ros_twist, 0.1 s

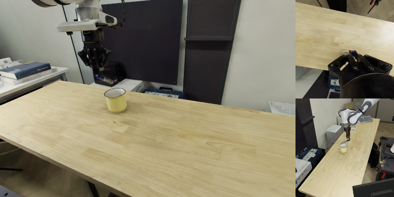R 551 48 199, -17 -2 -98, -9 100 -1, 17. Camera 87 -340 391, 81 33 -48, 34 -94 -7

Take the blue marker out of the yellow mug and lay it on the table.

twist: {linear: {x: -0.025, y: 0.075, z: -0.045}, angular: {x: 0.07, y: -0.65, z: -0.05}}
gripper: {position: 0.000}
